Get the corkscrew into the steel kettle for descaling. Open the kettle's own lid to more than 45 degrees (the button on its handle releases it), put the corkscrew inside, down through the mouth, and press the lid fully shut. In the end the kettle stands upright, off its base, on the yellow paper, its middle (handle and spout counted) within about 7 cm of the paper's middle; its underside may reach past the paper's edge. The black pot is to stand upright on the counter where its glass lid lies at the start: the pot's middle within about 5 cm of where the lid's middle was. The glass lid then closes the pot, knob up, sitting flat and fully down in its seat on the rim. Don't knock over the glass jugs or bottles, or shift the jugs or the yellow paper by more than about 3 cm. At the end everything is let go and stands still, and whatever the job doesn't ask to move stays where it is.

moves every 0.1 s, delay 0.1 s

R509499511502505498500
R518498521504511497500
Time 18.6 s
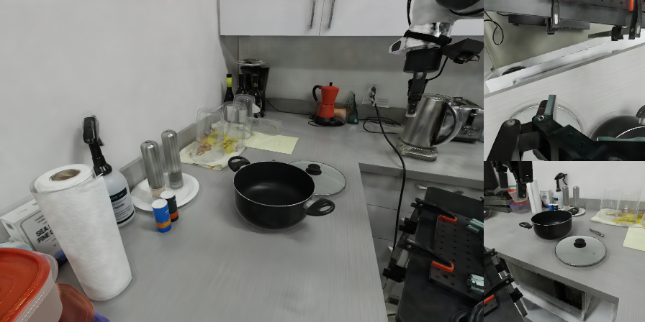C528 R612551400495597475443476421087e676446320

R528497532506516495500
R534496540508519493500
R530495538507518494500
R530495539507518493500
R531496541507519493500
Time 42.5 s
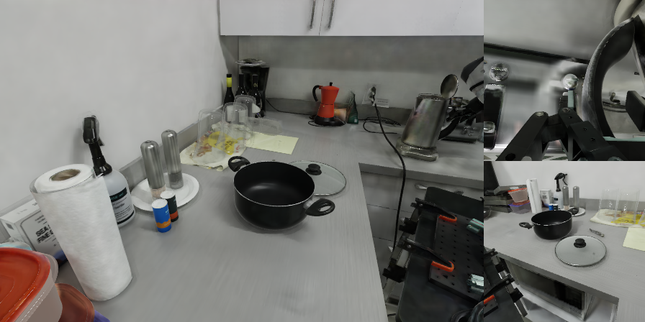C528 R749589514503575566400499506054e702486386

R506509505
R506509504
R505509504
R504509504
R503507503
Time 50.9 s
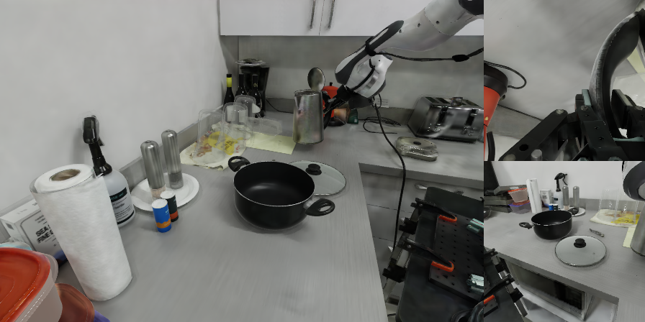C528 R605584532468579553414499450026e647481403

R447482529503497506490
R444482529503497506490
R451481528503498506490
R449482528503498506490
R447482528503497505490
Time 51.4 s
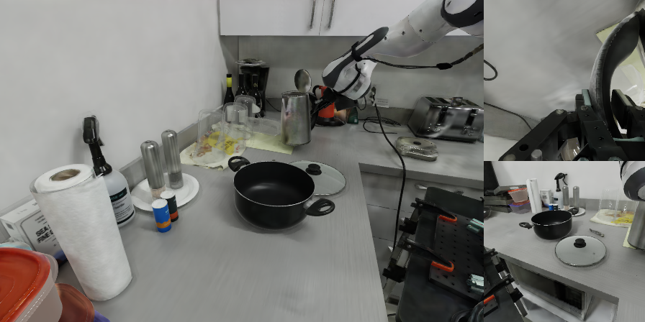C528 R588586535465578552417499444026e639487405

R443483529503497505490
R450481527503498506490
R448483527502498506490
R446485527502498506490
R445486528502498506490
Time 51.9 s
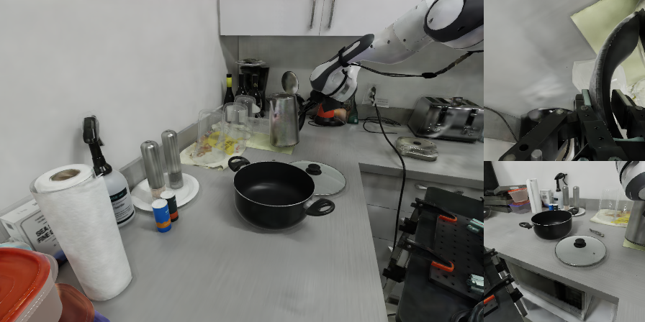C528 R573588537461578550420499439027e633495407

R451485527503499506490
R460492525503500506490
R471497523503501506490
R479500522502501506490
R483499522502501506490
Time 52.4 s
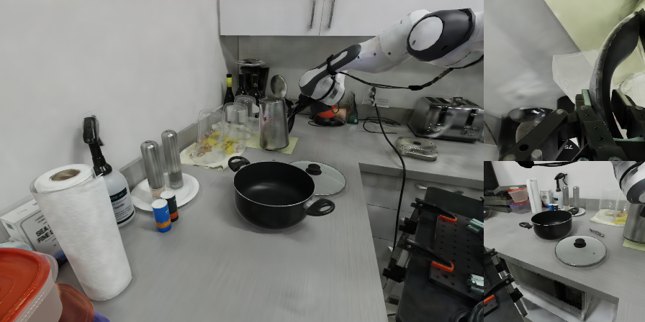C528 R561593539459577549423499436026e627504408

R484499519502501505490
R485501515502501505490
R485502512502501504490
R485503510501500504490
R486505509501500504490
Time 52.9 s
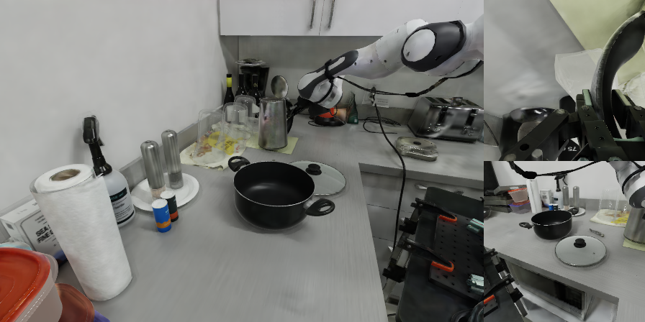C528 R561595542458576550422499437025e626510409

R487508508501500504490
R488508507501500503490
R489508506501500503490
R489507505
R489506505
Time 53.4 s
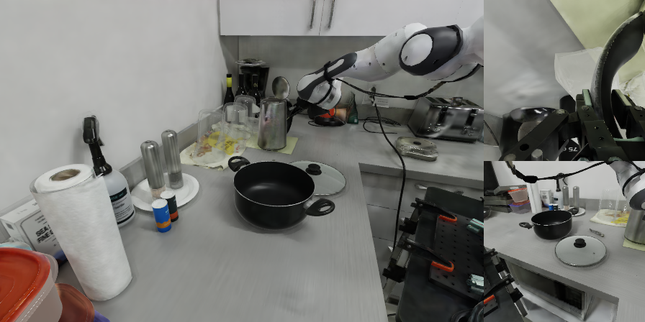C528 R560596543458575550422498438026e626512409

R489505505
R489505505
R490504504
R492504504
R494504503
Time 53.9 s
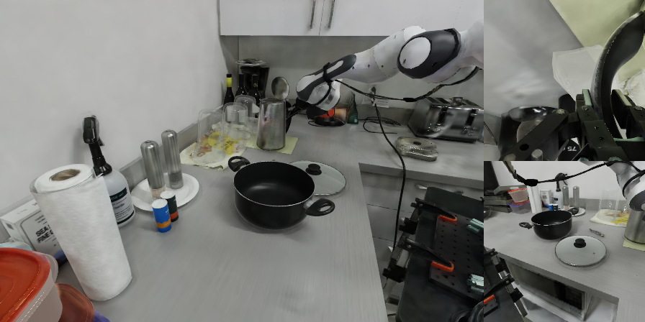C528 R559596543457575551422497438026e625514409

R495504502
R495503502
R496503502
R496503502
R496503502
R496503502
R496503502
R496503502
R496503502
R496503502
R496503502500500501528
R496503502500500501528
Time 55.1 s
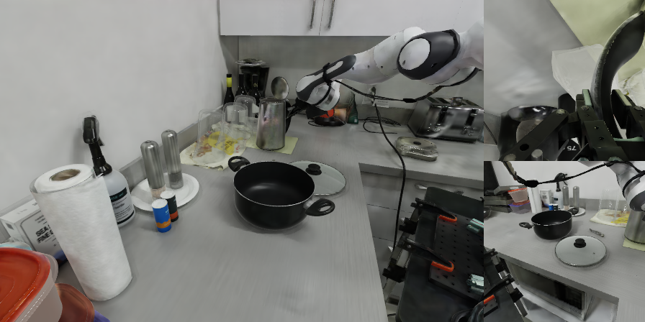C528 R558596544457574551422497438026e625515409

R496503502500500501528
R497500504500500501520
R500494506501500501511
R502492506
R503493504
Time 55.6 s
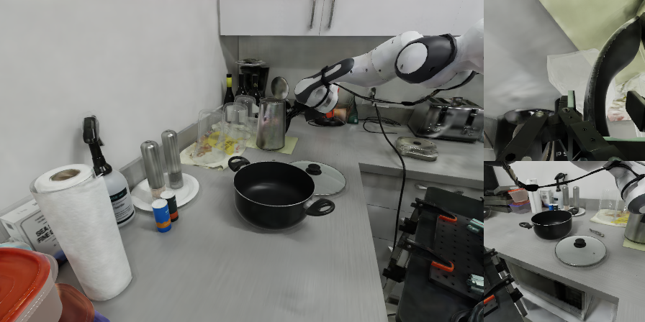C528 R557598543456574551422497437054e624517409

R502497502
R502500500
R501501499
R501501498
R500501498
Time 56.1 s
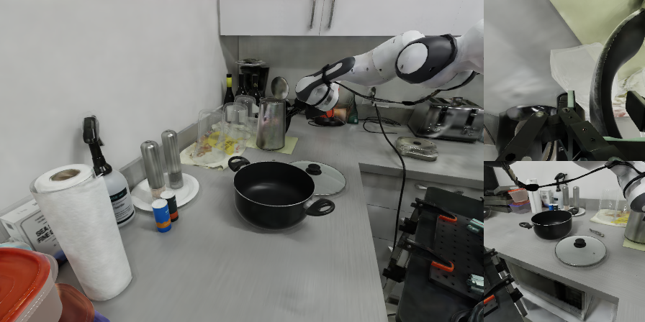C528 R557597544456574551422497437054e625517410

hold
R506492492
R512482486
R519471479
R524461472
R527456466
R528455461
